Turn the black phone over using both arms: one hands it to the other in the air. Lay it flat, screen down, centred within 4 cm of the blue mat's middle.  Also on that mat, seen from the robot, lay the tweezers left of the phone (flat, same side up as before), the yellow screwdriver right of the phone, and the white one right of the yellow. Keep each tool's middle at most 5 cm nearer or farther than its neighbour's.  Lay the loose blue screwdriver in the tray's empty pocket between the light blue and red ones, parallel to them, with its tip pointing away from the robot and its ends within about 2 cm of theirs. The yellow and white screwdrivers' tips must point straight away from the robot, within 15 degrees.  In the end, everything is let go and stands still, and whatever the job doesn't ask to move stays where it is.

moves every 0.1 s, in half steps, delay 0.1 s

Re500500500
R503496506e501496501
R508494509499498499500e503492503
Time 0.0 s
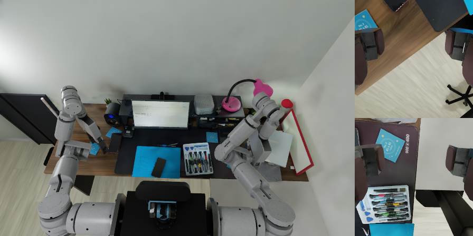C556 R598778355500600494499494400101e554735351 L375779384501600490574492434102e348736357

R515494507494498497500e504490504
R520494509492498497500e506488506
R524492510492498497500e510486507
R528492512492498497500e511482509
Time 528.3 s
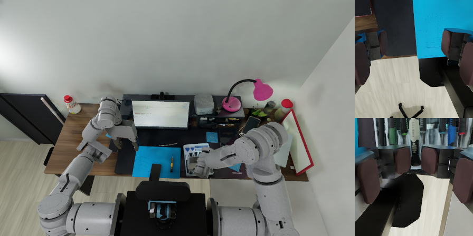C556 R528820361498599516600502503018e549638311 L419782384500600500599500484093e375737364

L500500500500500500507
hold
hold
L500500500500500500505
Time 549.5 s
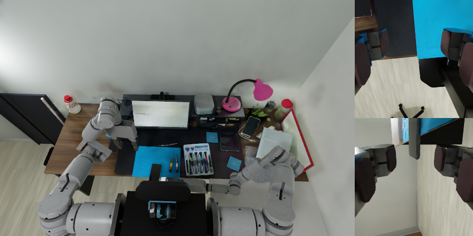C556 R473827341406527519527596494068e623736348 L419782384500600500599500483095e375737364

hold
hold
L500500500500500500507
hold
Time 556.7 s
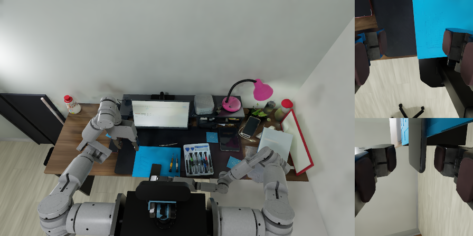C556 R457831345406527519527596494068e612742350 L419782384500600500599500483097e375737364

hold
L500500500500500500505
hold
hold
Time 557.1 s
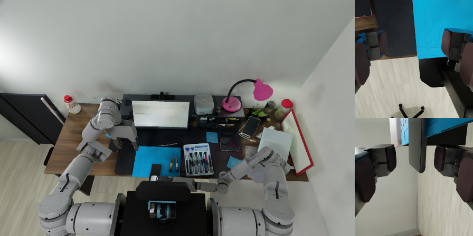C556 R457831345406527519527596494068e612742350 L419782384500600500599500483093e375737364

L500500500500500500506
hold
hold
L500500500500500500507
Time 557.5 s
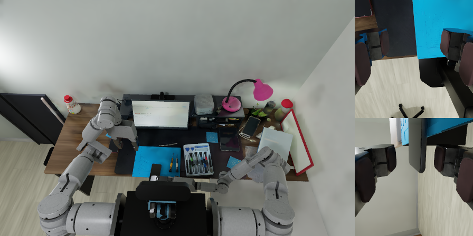C556 R457831345406527519527596494068e612742350 L419782384500600500599500483094e375737364

hold
hold
L500500500500500500506
hold
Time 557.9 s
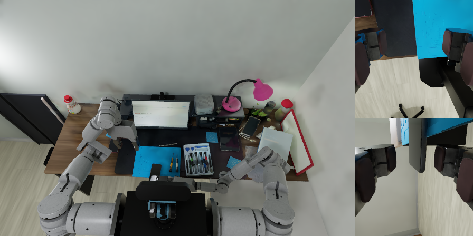C556 R457831345406527519527596494068e612742350 L419782384500600500599500483095e375737364

hold
hold
hold
hold
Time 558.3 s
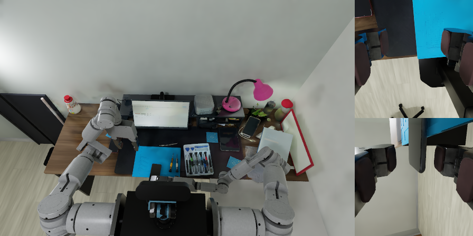C556 R457831345406527519527596494068e612742350 L419782384500600500599500483094e375737364

hold
hold
hold
hold
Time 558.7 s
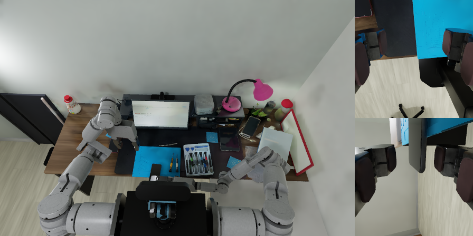C556 R457831345406527519527596494068e612742350 L419782384500600500599500483097e375737364

hold
L500500500500500500505
hold
hold
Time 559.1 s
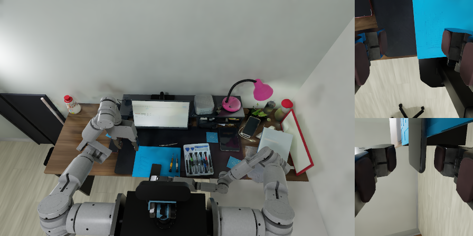C556 R457831345406527519527596494068e612742350 L419782384500600500599500483093e375737364

L500500500500500500507
hold
hold
L500500500500500500506
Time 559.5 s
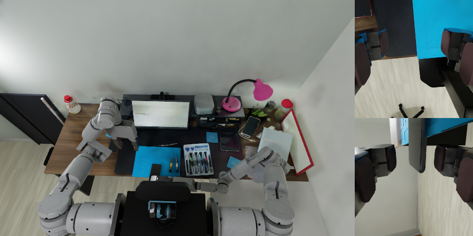C556 R457831345406527519527596494068e612742350 L419782384500600500599500483095e375737364

hold
hold
L500500500500500500505
hold
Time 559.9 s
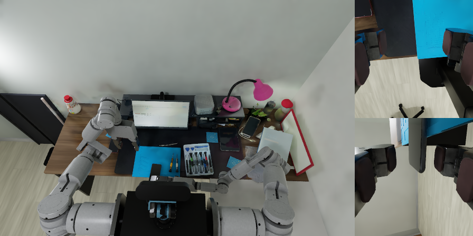C556 R457831345406527519527596494068e612742350 L419782384500600500599500483095e375737364

hold
hold
hold
hold
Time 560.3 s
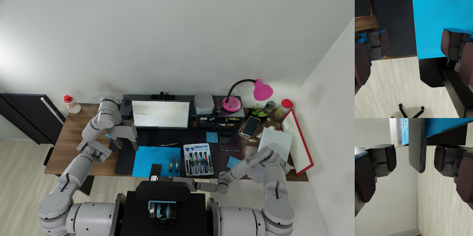C556 R457831345406527519527596494068e612742350 L419782384500600500599500483094e375737364

hold
hold
L500500500500500500505
R499500499500502500460
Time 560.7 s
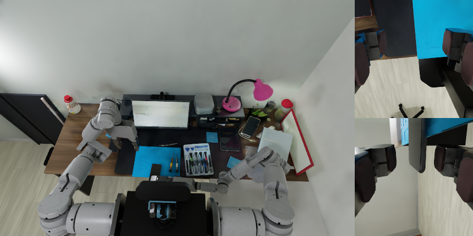C556 R457831345406527519527596494068e612742350 L419782384500600500599500483097e375737364

R500500500500502500460
R501500499500500500487 L500500500500500500506
R500500500500500500493
hold
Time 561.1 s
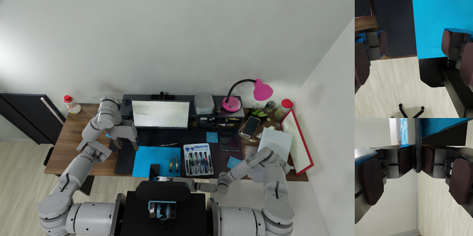C556 R457831345406527519526596494017e612743350 L419782384500600500599500483094e375737364

L500500500500500500506
hold
hold
R499500501500500500505 L500500500500500500506
